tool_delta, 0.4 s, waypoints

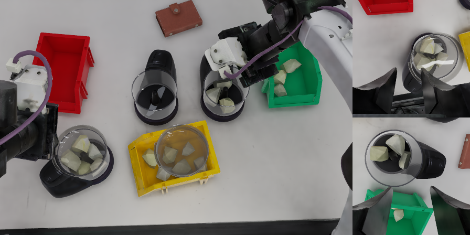R 133 717 398, -51 86 1, -44 -27 86, 62. L -252 696 229, 10 81 57, 98 0 -17, 40. Camera 868, 0 93 36, 100 0 0

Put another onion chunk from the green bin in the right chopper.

R371489448491463538499 L500500500500500500501
